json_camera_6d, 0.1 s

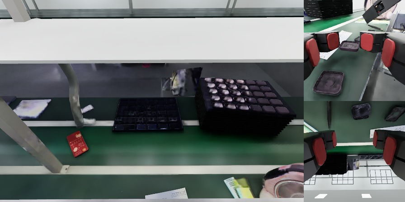R 234 457 558, 0 -3 100, -100 -2 0, 106. L 39 486 570, 85 -13 50, 47 63 -62, 17. Base. Camera 1529, -1 -74 -68
{"right": {"position": [0.234, 0.457, 0.558], "rotation": [-0.017, 0.999, 0.034, -1.000, -0.017, 0.002], "gripper": 0.106}, "left": {"position": [0.039, 0.486, 0.570], "rotation": [0.231, -0.767, -0.599, 0.465, 0.628, -0.624], "gripper": 0.017}, "base": [0.000, 0.000, 0.000]}

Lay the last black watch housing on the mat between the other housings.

{"right": {"position": [0.234, 0.457, 0.558], "rotation": [-0.017, 0.999, 0.036, -1.000, -0.017, 0.003], "gripper": 0.106}, "left": {"position": [0.039, 0.489, 0.573], "rotation": [0.231, -0.766, -0.599, 0.466, 0.628, -0.623], "gripper": 0.008}, "base": [0.000, 0.000, 0.000]}
